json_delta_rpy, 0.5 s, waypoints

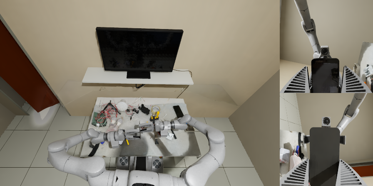R 403 28 269, -14 98 -13, 17 15 97, 64. L 347 45 276, 13 -98 12, -16 -14 -98, 80. Camera -78 30 1247, 66 3 -75, 8 -100 3

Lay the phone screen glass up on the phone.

{"right": {"position": {"x": 4.8, "y": -14.6, "z": 0.7}, "rotation": {"roll": -1.4, "pitch": -0.7, "yaw": 0.4}, "grip": 0.43}, "left": {"position": {"x": 0.4, "y": 11.9, "z": -1.6}, "rotation": {"roll": 1.9, "pitch": 0.5, "yaw": 0.1}, "grip": 0.68}}
